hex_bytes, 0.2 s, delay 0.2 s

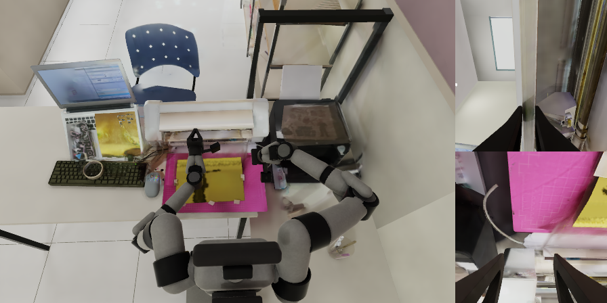R 161 1020 568, -4 91 41, -100 0 -9, 46. L -131 982 681, -5 -1 100, 0 100 1, 12. Camera 1206, 1 86 51, 100 -2 0

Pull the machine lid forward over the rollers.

8008008008008008007948018047F7800800800B76
